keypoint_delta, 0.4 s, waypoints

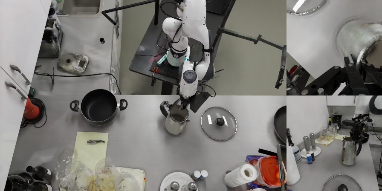R 258 1304 584, 9 99 -6, -67 2 -75, 10. Camera 1518, 0 89 46, 100 0 0

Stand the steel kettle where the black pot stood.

R508505511499499494512499508
